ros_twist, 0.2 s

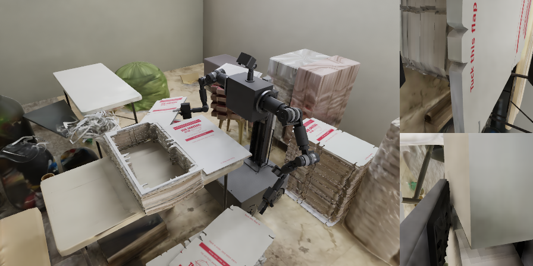R 232 -724 -62, 80 -59 -12, 9 -8 99, 21. L 259 496 -249, 86 17 -48, 47 10 88, 74. Camera 1260 1238 1198, -46 -68 -56, -83 56 0

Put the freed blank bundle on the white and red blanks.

right_twist: {linear: {x: 0.004, y: 0.216, z: -0.211}, angular: {x: 0.08, y: 0.06, z: -0.10}}
right_gripper: {position: 0.000}
left_twist: {linear: {x: 0.000, y: 0.000, z: 0.000}, angular: {x: 0.00, y: 0.00, z: 0.00}}
left_gripper: {position: 0.074}
